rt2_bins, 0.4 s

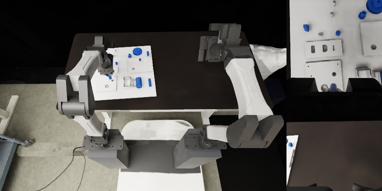R 335 -250 237, 77 1 -64, 0 -100 -1, 73. L 341 235 94, 43 -1 -90, -2 -100 0, 13. Camera -192 38 848, 47 1 -88, 0 -100 -2

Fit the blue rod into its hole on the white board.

0 128 128 128 128 128 128 5 119 139 114 128 129 135 255
